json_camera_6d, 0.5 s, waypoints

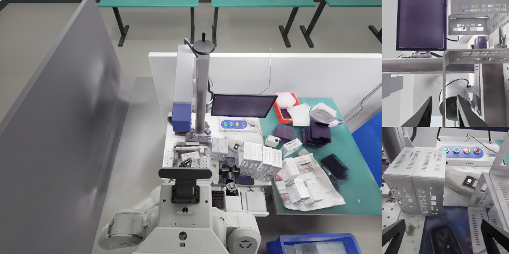R 257 261 1357, 6 -55 83, 100 2 -6, 89. L -5 233 1383, 53 -72 45, 1 54 84, 30. Camera 1431, -1 -55 -84
{"right": {"position": [0.257, 0.261, 1.357], "rotation": [-0.013, -0.834, -0.552, 0.998, 0.025, -0.061], "gripper": 0.089}, "left": {"position": [-0.005, 0.233, 1.383], "rotation": [0.847, 0.446, -0.291, 0.008, 0.536, 0.844], "gripper": 0.030}}

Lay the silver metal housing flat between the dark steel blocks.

{"right": {"position": [0.259, 0.259, 1.355], "rotation": [-0.013, -0.834, -0.552, 0.998, 0.025, -0.061], "gripper": 0.089}, "left": {"position": [-0.001, 0.224, 1.388], "rotation": [0.848, 0.443, -0.293, 0.011, 0.536, 0.844], "gripper": 0.000}}
